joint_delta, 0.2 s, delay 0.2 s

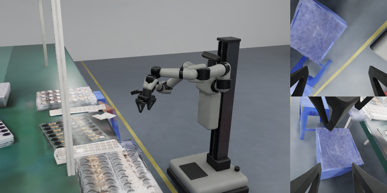R joints -29 32 -25 -127 14 43 -42, 552 51 97, 38 81 -45, 92 -27 30, 45. L joints -92 25 -69 -71 17 70 -69, 590 147 122, 15 4 -99, -82 -55 -15, 89. Torso joints 360. Base. Camera 1209 1750 835, -34 -88 -34, -93 36 0

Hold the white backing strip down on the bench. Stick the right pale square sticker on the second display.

R500500500500500500500501 B516489499
